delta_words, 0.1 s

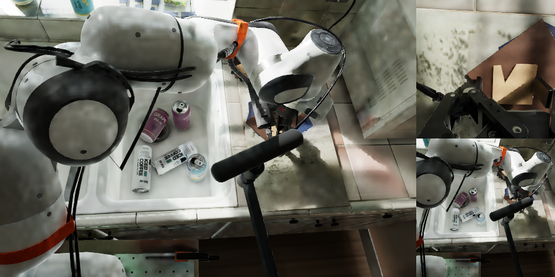R 279 714 378, 4 100 -5, -10 6 99, 70. Camera 740, 10 90 42, 99 -11 0

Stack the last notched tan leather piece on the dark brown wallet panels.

R right 3 down 4 away 7 tipaway 3 ccw 1 open 1
